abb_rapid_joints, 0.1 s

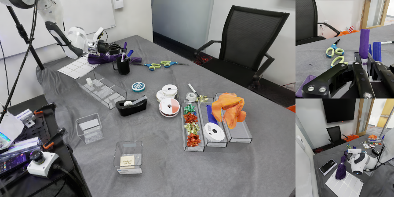R joints 24 49 11 -99 -107 101 -37, 700 190 154, 77 -61 -16, -62 -79 3, 15. Camera 267 -737 620, 40 64 -66, 82 -57 -7
MoveAbsJ [24.2,49.4,10.8,-99.2,-106.7,101.4,-36.8], vmax, fine, tool0;
g_MoveTo 14.8;

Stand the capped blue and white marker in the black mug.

MoveAbsJ [25.2,52.1,10.3,-97.0,-108.4,100.7,-34.6], vmax, fine, tool0;
g_MoveTo 0.2;
